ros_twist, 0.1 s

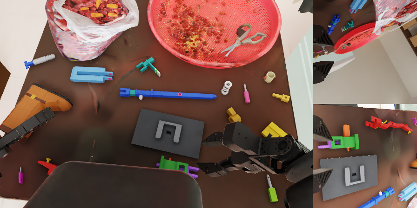R 282 -159 120, 15 57 -81, 98 -22 2, 57. L 329 259 205, 73 -68 -6, -28 -38 88, 32. Camera 73 -45 819, 45 4 -89, 9 -100 0

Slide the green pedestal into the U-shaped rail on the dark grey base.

right_twist: {linear: {x: -0.032, y: 0.020, z: -0.029}, angular: {x: -0.04, y: 0.00, z: 0.13}}
right_gripper: {position: 0.056}
left_twist: {linear: {x: -0.009, y: -0.019, z: -0.012}, angular: {x: -0.15, y: 0.06, z: -0.03}}
left_gripper: {position: 0.031}
